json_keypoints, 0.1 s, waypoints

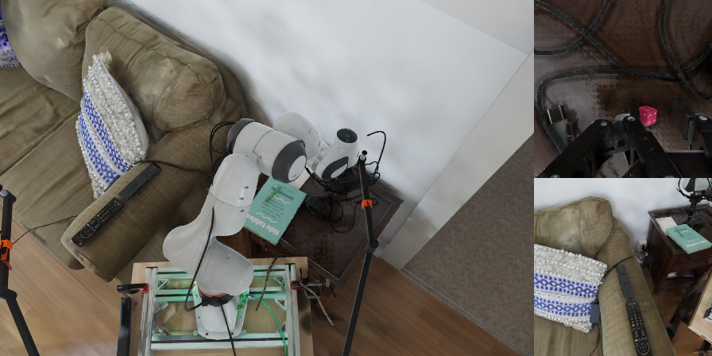R 387 -428 18, -13 -2 -99, -22 98 1, 37. Camera -345 -155 1596, 45 0 -89, -2 -100 -1
{"arm": {"points": [402.2, -425.5, 136.8, 393.3, -455.9, 17.6, 380.9, -400.5, 17.9]}}

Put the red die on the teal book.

{"arm": {"points": [404.1, -425.8, 133.7, 395.9, -456.7, 14.6, 384.1, -400.5, 14.7]}}
